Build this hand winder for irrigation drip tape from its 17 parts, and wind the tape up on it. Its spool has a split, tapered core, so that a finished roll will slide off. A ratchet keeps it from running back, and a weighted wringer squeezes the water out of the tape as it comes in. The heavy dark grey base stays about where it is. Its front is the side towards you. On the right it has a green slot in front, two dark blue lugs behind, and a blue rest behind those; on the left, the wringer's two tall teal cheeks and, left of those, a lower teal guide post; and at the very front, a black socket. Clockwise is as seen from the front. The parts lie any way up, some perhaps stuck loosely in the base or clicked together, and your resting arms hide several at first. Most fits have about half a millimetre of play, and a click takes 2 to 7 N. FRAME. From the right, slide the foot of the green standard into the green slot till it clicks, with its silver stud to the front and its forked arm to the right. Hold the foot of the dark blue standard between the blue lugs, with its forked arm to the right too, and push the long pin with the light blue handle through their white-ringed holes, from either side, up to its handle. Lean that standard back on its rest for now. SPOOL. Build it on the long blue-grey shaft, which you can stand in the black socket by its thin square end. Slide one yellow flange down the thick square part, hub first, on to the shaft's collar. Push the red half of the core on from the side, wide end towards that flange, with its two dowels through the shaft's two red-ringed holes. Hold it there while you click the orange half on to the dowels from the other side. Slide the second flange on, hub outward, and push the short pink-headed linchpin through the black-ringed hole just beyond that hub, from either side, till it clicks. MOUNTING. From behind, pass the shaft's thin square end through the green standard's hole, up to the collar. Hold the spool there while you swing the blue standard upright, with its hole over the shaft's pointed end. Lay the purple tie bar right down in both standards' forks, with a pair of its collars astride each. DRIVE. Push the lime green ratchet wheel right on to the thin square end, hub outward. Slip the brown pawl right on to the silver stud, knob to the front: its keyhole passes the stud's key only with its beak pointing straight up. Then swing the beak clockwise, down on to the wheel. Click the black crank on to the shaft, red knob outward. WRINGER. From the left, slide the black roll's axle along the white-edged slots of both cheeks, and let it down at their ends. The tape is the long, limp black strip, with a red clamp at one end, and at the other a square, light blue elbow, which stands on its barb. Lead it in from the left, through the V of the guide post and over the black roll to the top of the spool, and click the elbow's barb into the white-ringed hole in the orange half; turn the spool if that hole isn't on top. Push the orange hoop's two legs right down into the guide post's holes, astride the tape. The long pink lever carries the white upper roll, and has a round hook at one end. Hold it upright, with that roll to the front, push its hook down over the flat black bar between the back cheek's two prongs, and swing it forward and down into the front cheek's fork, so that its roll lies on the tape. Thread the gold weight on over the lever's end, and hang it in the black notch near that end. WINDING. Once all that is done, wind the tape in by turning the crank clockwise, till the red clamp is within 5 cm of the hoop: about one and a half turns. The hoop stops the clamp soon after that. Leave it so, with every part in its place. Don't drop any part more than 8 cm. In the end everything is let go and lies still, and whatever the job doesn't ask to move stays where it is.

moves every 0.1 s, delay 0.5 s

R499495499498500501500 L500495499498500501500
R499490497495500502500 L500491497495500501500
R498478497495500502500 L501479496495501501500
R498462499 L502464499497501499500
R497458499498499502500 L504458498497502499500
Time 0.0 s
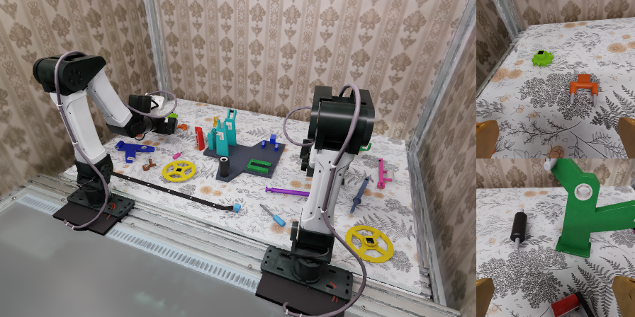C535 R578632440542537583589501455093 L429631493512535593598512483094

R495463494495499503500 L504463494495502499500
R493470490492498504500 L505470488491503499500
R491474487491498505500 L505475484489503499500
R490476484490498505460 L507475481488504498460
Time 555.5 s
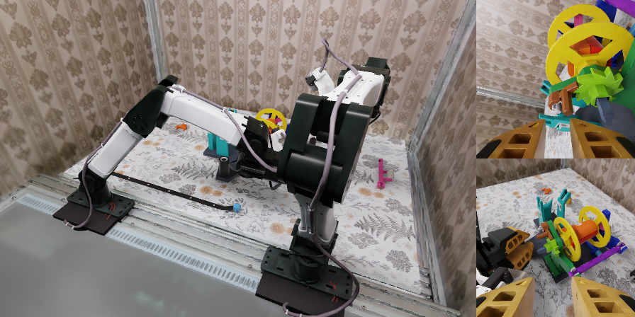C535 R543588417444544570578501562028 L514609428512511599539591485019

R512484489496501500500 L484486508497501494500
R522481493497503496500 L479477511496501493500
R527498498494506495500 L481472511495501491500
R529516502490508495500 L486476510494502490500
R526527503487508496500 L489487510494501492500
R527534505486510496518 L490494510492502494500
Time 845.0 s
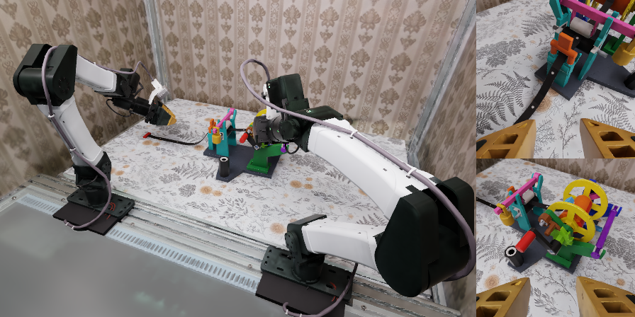C535 R523598412489550586599502512035 L447617469586547519529486405034

R488492511510527502500 L497491495503508486500
R490492511510525503500 L498492495501506488500
R492494509509522502500 L499492496500504488500
R499493507509517501500 L500492496499503489500
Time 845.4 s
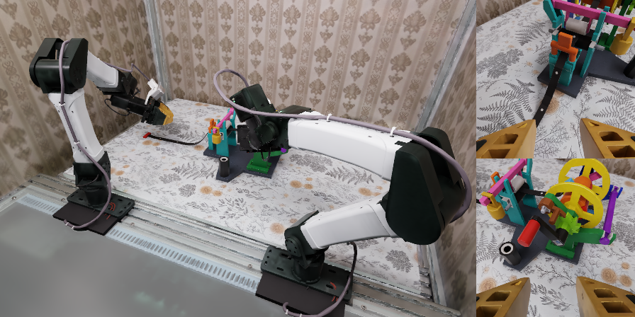C535 R516606413505555583600498496035 L444618473590542511515493401034

R502494507508513500500 L501492495498502489500
R503495508507511499500 L501492495498501489500
R500496509506509498500 L501492496497500489500
R499496509506508497500 L501492496497500489500
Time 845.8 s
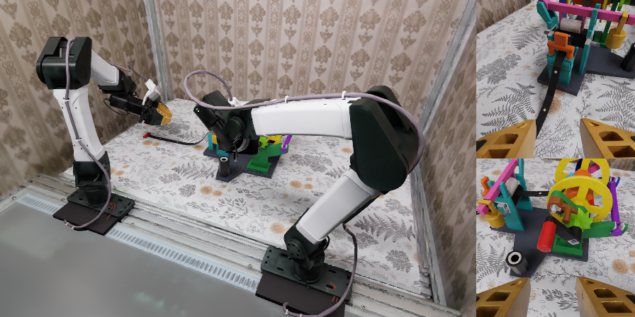C535 R508609416519554582597500478035 L442619474592539506508497400034

R501495508506507497500 L501493495497501490500
R503495508505507496500 L502495495497501491500
R505496508505506495500 L503495495498501493500
R506497509505506495500 L502495496499500495500
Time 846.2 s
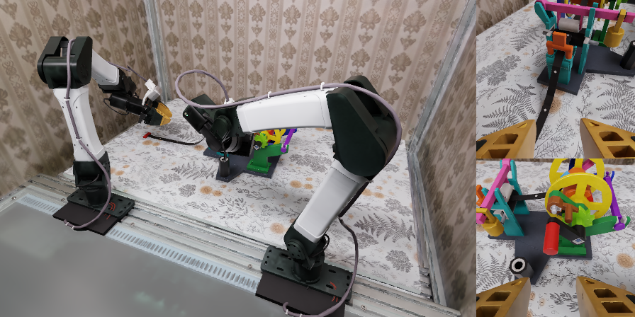C535 R506610417525553581595504468035 L442618474592539505506499400034

R507496507505506495500 L501498497
R506494507505506496500 L500500498
R506492506506505496500 L500500499
R507491506506505496500
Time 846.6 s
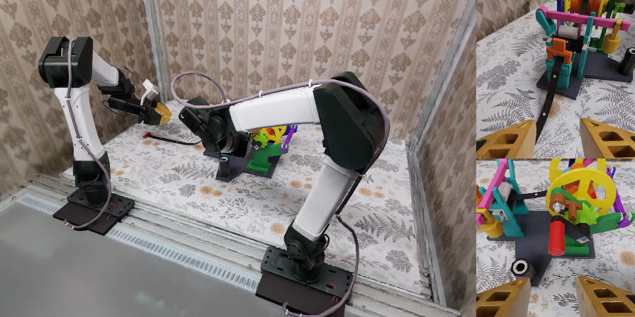C535 R505612419527553580594504466035 L442618474594533505506497400034

R507491506506505496500
R507491506506505496500
R506492505505504497500 L500498502
R505493504504504497500 L500498502
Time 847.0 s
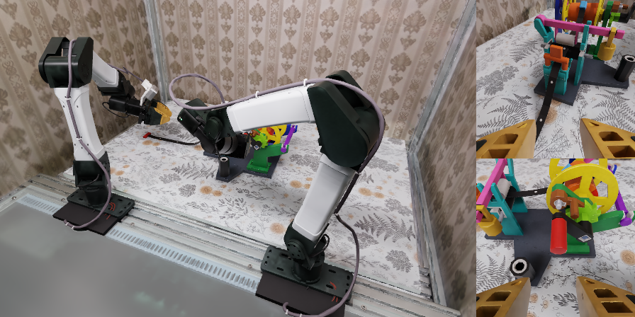C535 R504613419528554579594503465035 L442617473596529504506495400034

R504495503503503498500 L500499502
R502497502
hold
hold
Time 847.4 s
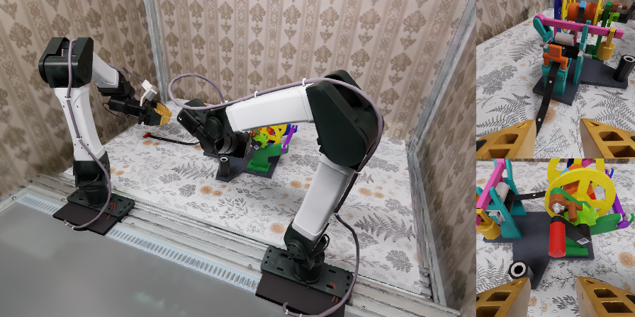C535 R505612420530552580593502464035 L442617473596529504506495400034

R500502499
R500502499
R500502499
R500502499
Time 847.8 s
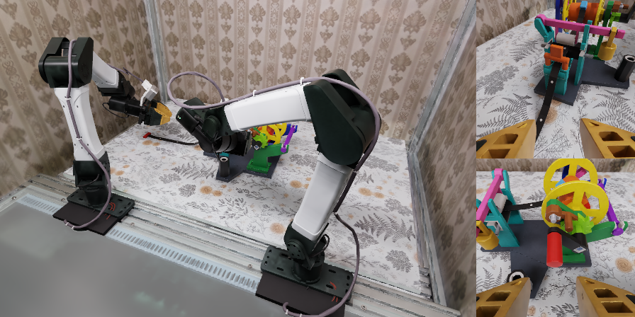C535 R506610421533548581592502461035 L442617473596529504506495400034

R500502499
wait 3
R499503502499499501500
R498504504500498502500
R498506506
R498507507499497502500
R498510507499497502500
R499511506499497501500
R499511506499497501500
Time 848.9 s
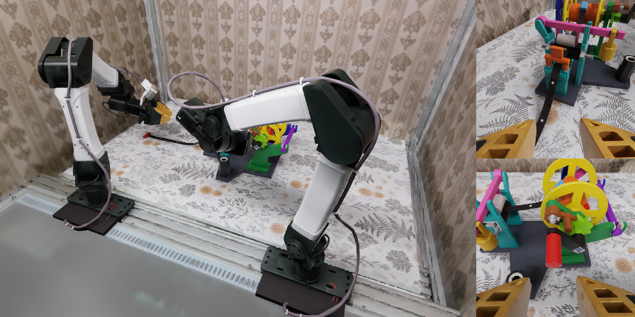C535 R506610421534548581592502460035 L442617473596529505506496400034

R498511507499497501500
R498511506499497501500
R498511506499497500500
R498511507499497500500
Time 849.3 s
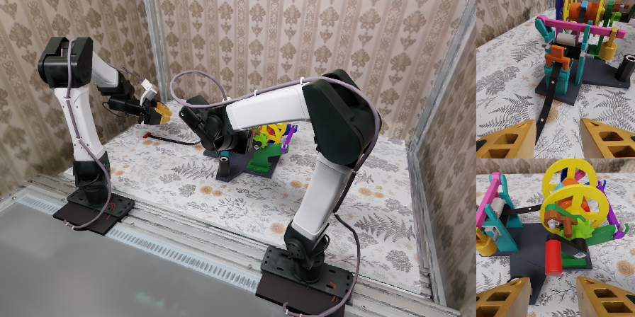C535 R507610423534548581592503460035 L442617473595529505506496400034

R498510507499497501500
R498511507499497501500
R498511507499497501500
R498511506499497501500
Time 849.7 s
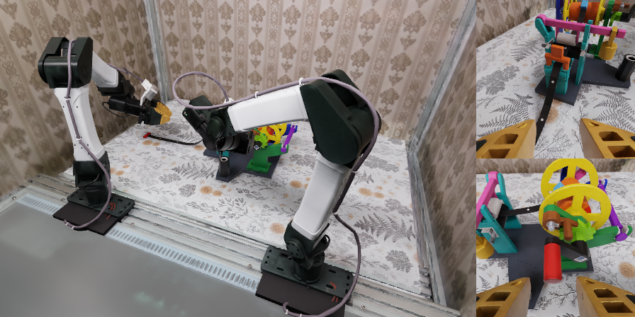C535 R508612425534548581592503460035 L442617473595530505506496400034

R498511506499497501500
R498510507499497501500
R498509507499497501500
R500510506499497500500
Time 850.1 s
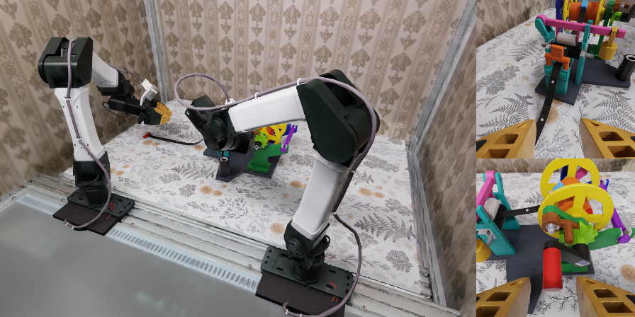C535 R509613427534548581591503460035 L442617473595530505506496400034

R501510505
R501510504
R499508503
R497506502
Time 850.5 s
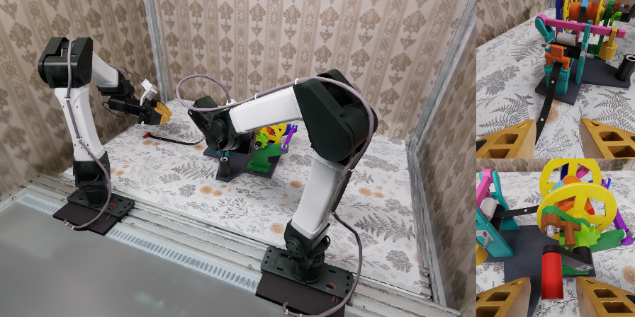C535 R509614429534549580591503459035 L442617473595530505506496400034

R496505502
R496506501
R496506501
R497505501
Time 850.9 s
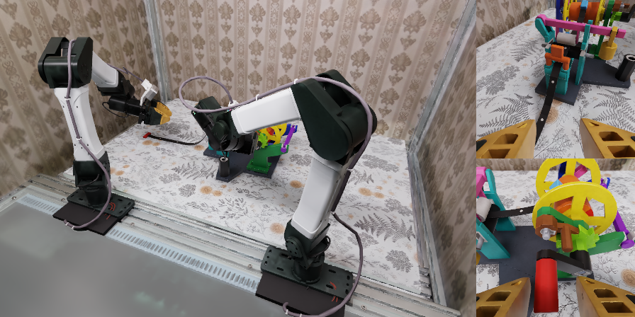C535 R511616430535549580591501459035 L442617473595530505506496400034

R497502501
hold
hold
hold
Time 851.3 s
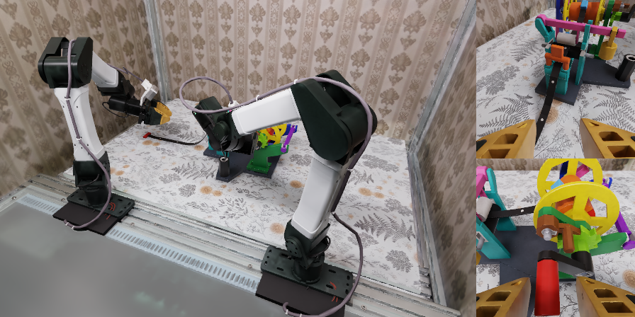C535 R511616431534549580592502460035 L442617473595530505506496400034

hold
R501501499500501499495
R501501499500501499495
R501501499500501499493
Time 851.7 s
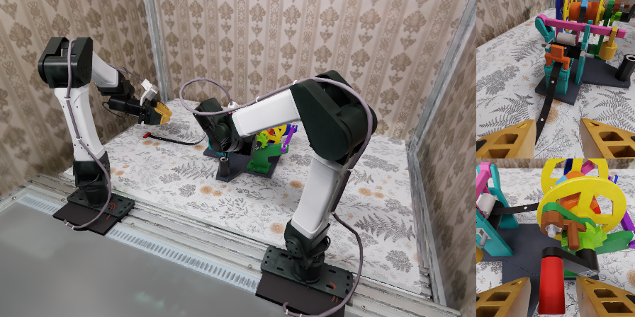C535 R510617431532549581592502462035 L442617473595530505506496400034

R501500499500501500493
R501499499500501500493
R501499499500501500493
R501499499500501500493
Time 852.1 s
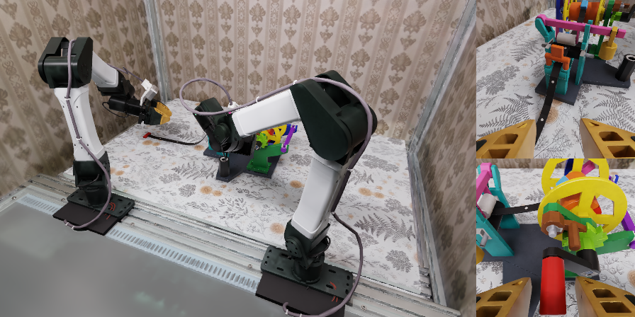C535 R510617431532549581592502462032 L442617473595530505506496400034

R501499499500501499493
R502499500500501499493
R502499500500501499493
R502499500500501499494
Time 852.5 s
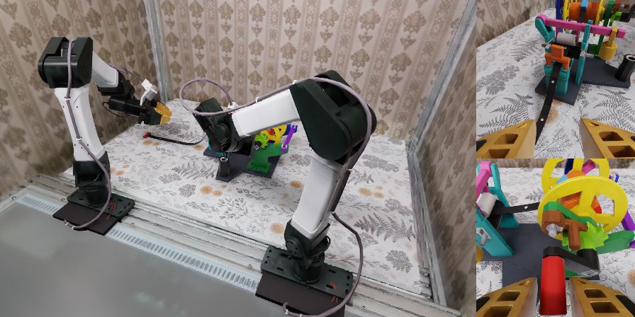C535 R510617431532549581592502462023 L442617473595530505506496400034

R501499500500500499495
R501499500500500499506
hold
hold
